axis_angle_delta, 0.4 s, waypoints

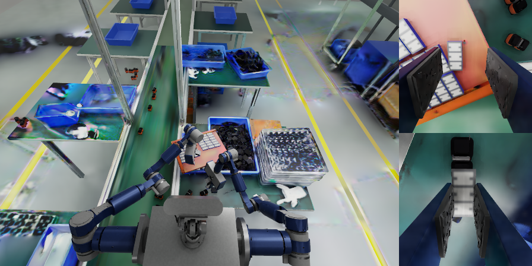R 381 -99 92, -9 15 -98, 87 49 0, 16. L 490 19 225, 0 -7 -100, -99 11 -1, 39. Camera -118 -2 1261, 62 -2 -78, 1 -100 3

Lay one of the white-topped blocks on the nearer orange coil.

right position: -1.6 2.5 -2.3; rotation: 0.82 0.02 -0.57 0.7; gripper: 0.0
left position: -0.2 0.2 -0.1; rotation: -0.77 -0.28 0.56 0.6; gripper: 3.9
